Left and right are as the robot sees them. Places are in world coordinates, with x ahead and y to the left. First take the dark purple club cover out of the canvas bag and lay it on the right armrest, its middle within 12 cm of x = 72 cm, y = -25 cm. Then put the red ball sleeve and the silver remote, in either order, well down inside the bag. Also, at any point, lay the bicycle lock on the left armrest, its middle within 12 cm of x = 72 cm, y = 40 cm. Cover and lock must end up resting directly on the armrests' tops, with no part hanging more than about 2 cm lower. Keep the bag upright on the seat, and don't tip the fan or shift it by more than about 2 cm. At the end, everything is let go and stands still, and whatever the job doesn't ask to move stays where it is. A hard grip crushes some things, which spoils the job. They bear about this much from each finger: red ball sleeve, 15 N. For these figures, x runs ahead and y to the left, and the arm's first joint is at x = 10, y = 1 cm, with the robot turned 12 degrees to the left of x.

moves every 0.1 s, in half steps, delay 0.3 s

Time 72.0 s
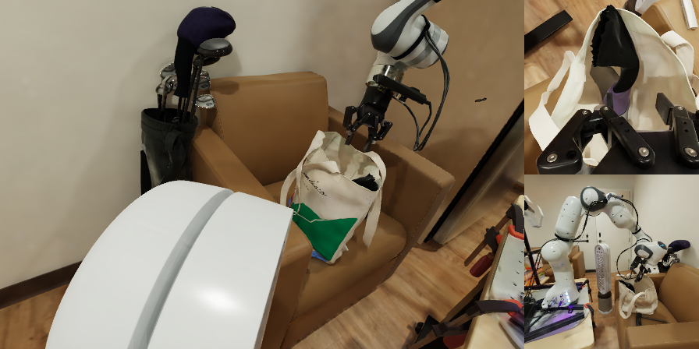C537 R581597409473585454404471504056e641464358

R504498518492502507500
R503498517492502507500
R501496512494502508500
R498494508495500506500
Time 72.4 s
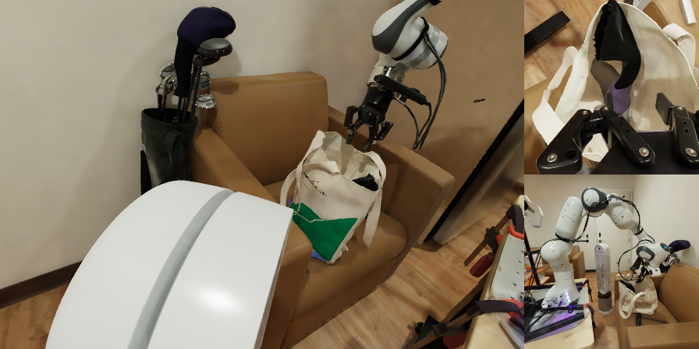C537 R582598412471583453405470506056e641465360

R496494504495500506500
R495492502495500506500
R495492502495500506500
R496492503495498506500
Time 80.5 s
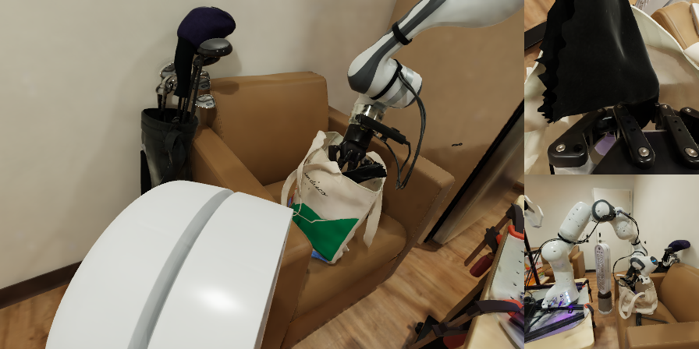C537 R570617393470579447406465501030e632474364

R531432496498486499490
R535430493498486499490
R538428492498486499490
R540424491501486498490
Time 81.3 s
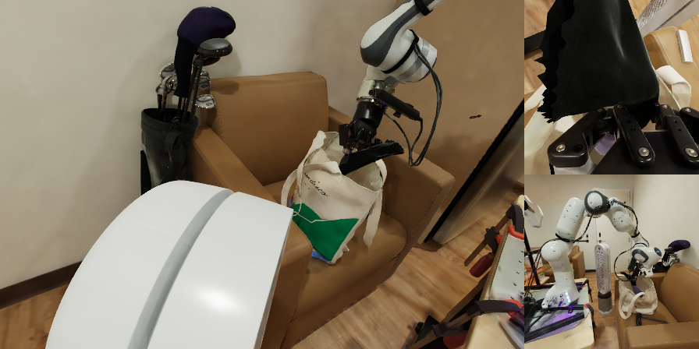C537 R574601395473579444407463492030e638465359

R577382494517484502490
R585376496522484504490
R590374498525482508490
R589388502527484509490
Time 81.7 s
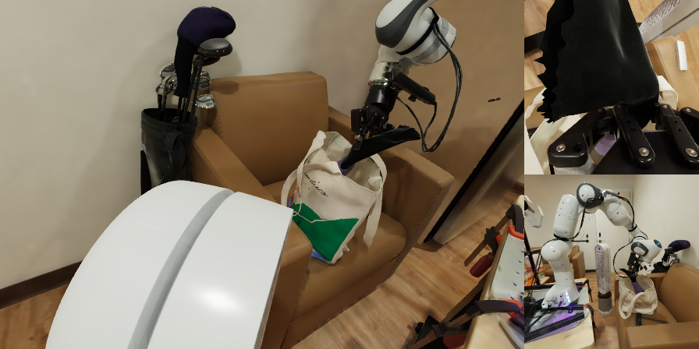C537 R580590396476581447409463485030e644458352

R585402504526486511490
R578422510527488509490
R572438516527488509490
R569454528530490508490
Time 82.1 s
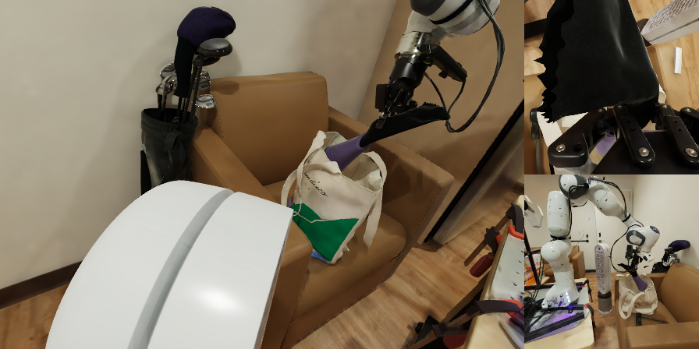C537 R590574398474586456412460474030e654449340

R567464536531492509490
R566474542534494508490
R566480546534494508490
R566488551535496506490
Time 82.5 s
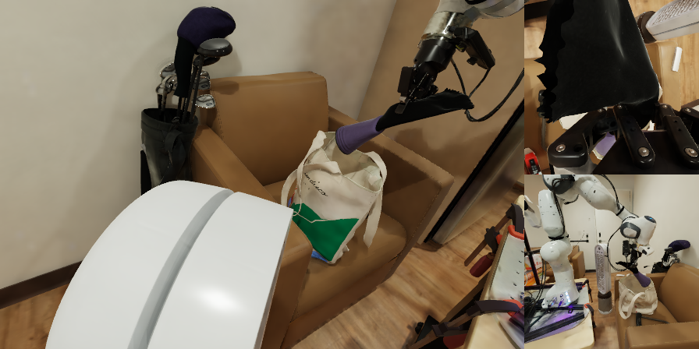C537 R599565401470589466416458465030e662445330

R565492553535496506490
R566502560535496506490
R566508564537498507490
R547504548527498504490
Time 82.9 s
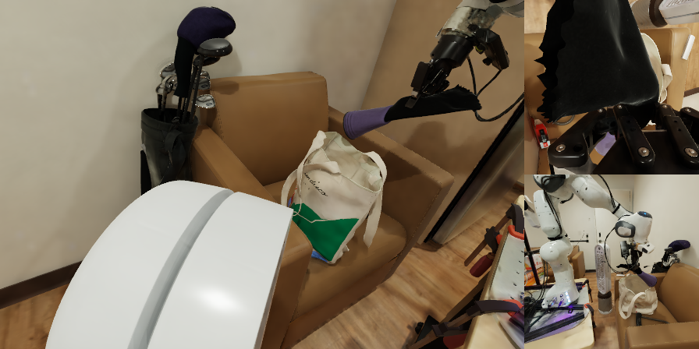C537 R608564409466592480419460458030e667444325

R544510551527500504490
R542514559529500505490
R548522569531500504490
R541520556525500504490
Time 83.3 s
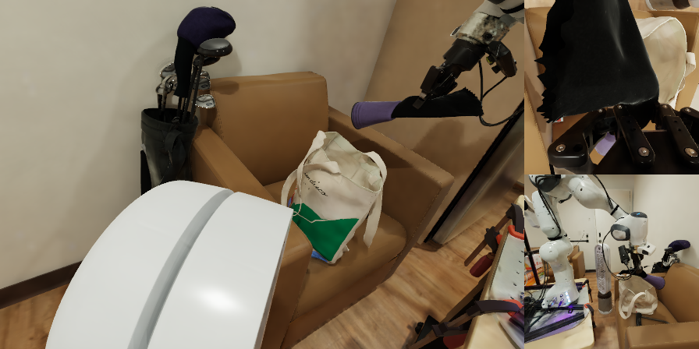C537 R617566417463593494420465451030e669443324

R541530561524500501490
R540538567527502500490
R543546575530502499490
R536540563523500498490
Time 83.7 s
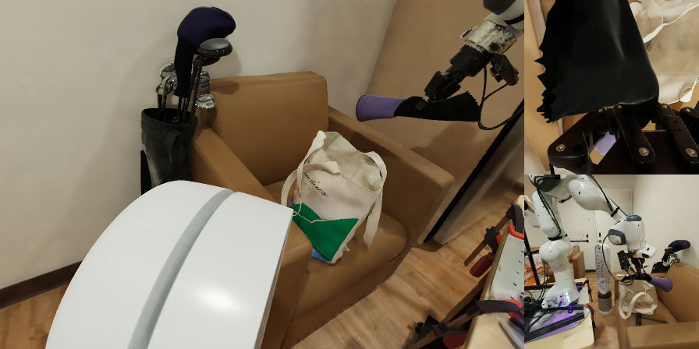C537 R624569424461592507420470448030e669444325

R535544564521500497490
R533546572523500498490
R534550584526502497490
R527542576521500497490
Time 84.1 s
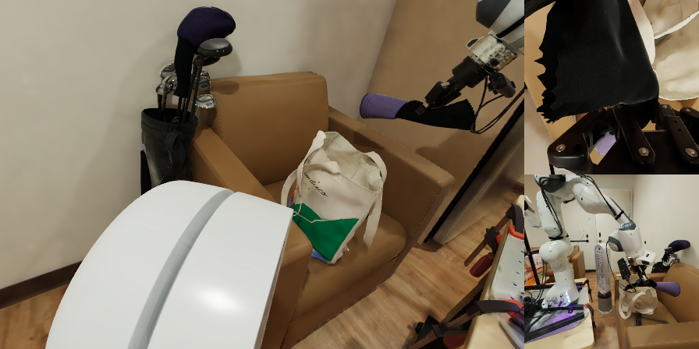C537 R631576432460590519419476446030e666445331

R527548580521500495490
R527552585522502496490
R529558590525502495490
R523550579521500495490
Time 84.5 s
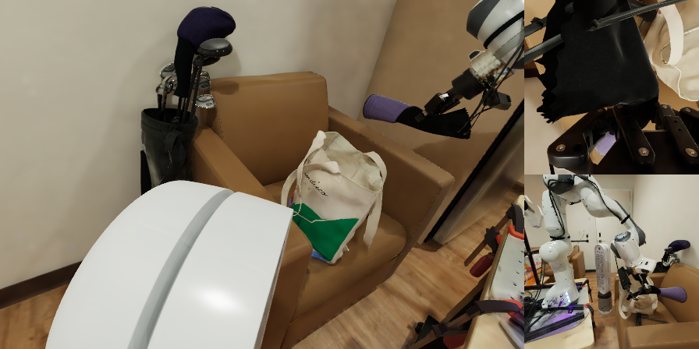C537 R636583438461588529418481446030e662447339

R522556580521500495490
R521560582522502496490
R522566585523502494490
R521576582523502494490
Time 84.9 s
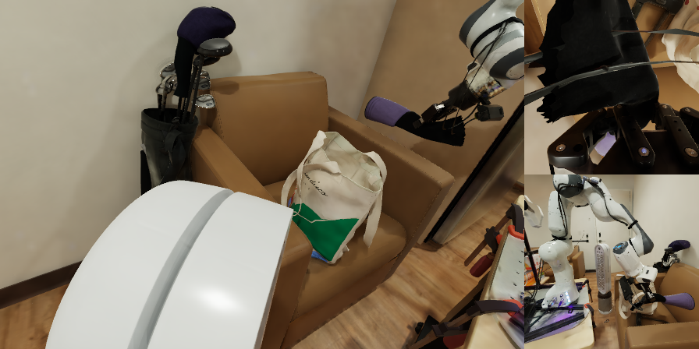C537 R641591445463585538417487446030e658452348

R517578578521500495490
R513568573517500497490
R508560564514498498490
R503548557513498500490
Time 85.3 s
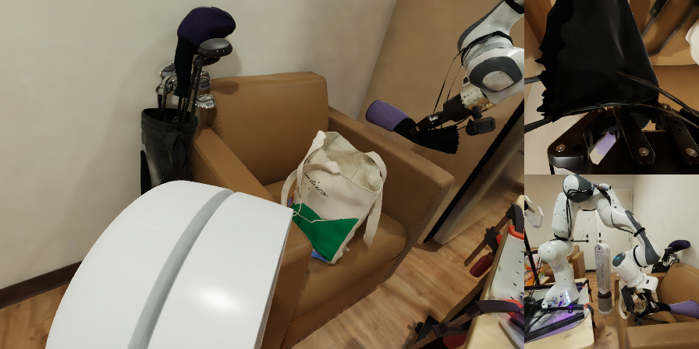C537 R646601451467582546415495448030e655458358

R498538553513498500490
R496530547511498501490
R493518541509496500490
R490514538509496500490
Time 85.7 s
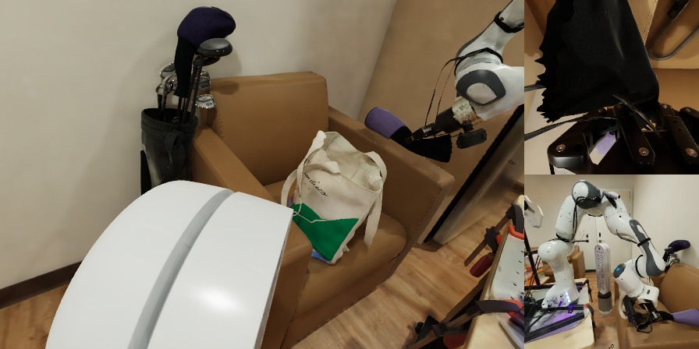C537 R648611455469580550414498449030e652465366

R488512537508496502490
R487512534508496502490
R488514532508496502490
R488516532508496502490
